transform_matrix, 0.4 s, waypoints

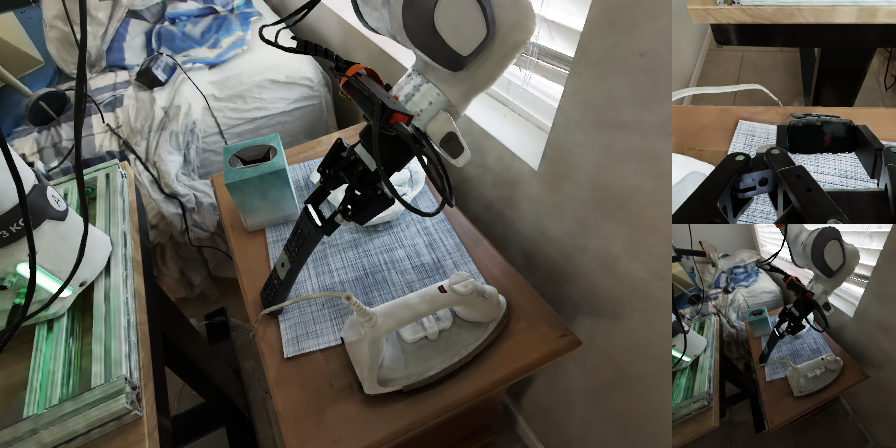R 364 -130 159, -82 1 -57, 2 100 0, 52. Camera 280 -498 542, 19 65 -73, 90 -41 -13
matrix: -0.566 0.016 -0.824 0.364 0.010 1.000 0.013 -0.130 0.824 -0.001 -0.566 0.159; gripper: 0.052

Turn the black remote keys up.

matrix: -0.905 0.014 -0.426 0.450 0.012 1.000 0.007 -0.132 0.426 0.001 -0.905 0.089; gripper: 0.013
